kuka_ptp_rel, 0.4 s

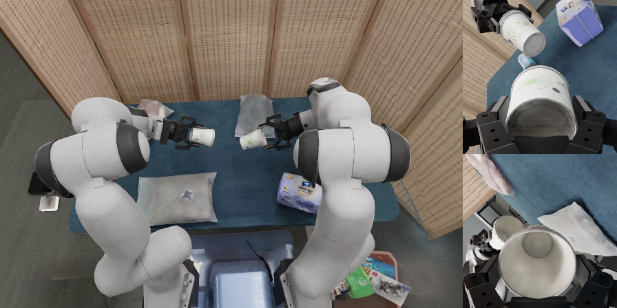R joints 34 13 -44 -130 71 93 -53, 480 -108 228, -7 91 -41, -68 -34 -65, 72. L joints 26 14 -14 -130 -66 104 142, 501 144 211, 3 -92 -38, -71 25 -66, 62. Camera -165 14 1121, 54 0 -84, 0 -100 -1

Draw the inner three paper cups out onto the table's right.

R: PTP_REL {A1 3.91, A2 -4.02, A3 0.01, A4 -0.97, A5 -12.13, A6 14.23, A7 7.69}
R: GRIP(72.0)
L: PTP_REL {A1 -4.38, A2 0.07, A3 -0.04, A4 1.76, A5 10.68, A6 12.60, A7 -8.92}
L: GRIP(62.0)
